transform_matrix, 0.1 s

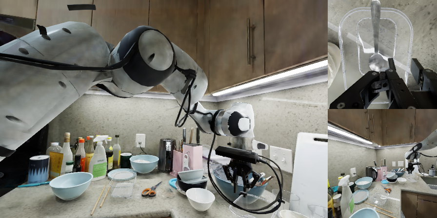R 623 -386 129, 1 1 -100, 42 91 1, 30. Camera -26 -315 405, 92 38 6, 38 -93 4
matrix: -0.909 0.417 0.009 0.623 0.417 0.909 0.011 -0.386 -0.004 0.013 -1.000 0.129; gripper: 0.030

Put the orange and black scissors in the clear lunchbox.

matrix: -0.942 0.336 -0.007 0.636 0.336 0.942 0.005 -0.298 0.009 0.002 -1.000 0.122
